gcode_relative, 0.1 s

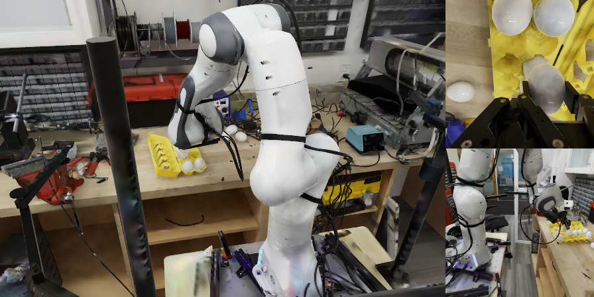R 575 213 104, 51 14 -85, -22 98 3, 44. Camera -585 289 772, 84 -17 -51, -20 -98 0

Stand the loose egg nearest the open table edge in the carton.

G91 G1 X0.7 Y-0.5 Z-4.3 A0.0 B0.0 C-0.2 S3.8
